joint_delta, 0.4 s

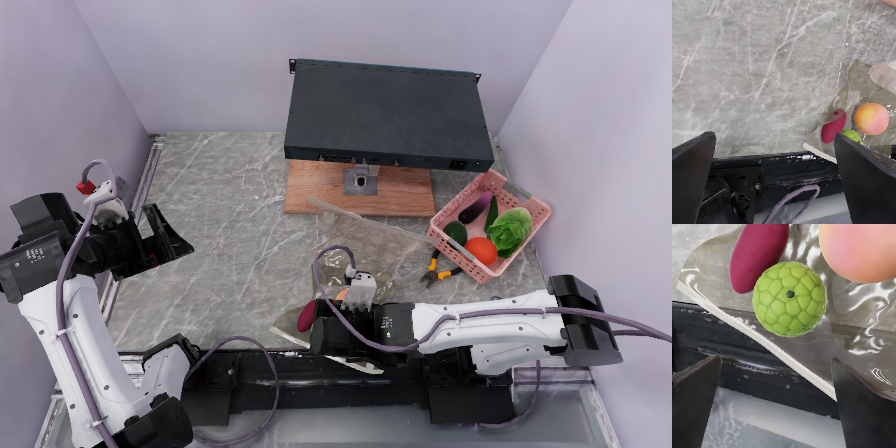R joints 88 79 52 -42 26 86, 54 -5 106, 45 32 -83, 2 -94 -35, 83. L joints 30 52 70 -78 33 6, 175 304 260, 64 -27 -72, 11 -90 43, 88. Camera -122 9 855, 52 -3 -86, -2 -100 2

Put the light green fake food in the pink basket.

R502496482507524501499 L500500500500500500501
